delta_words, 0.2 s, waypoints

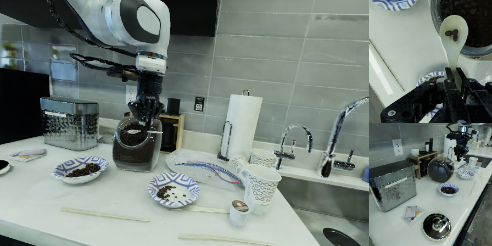R -110 118 455, -2 100 0, 53 1 85, 10. Camera 301, 2 18 98, 99 -11 0

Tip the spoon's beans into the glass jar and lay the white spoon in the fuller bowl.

R right 2 down 4 away 7 tipnear 1 cw 1 tipright 1 close 10
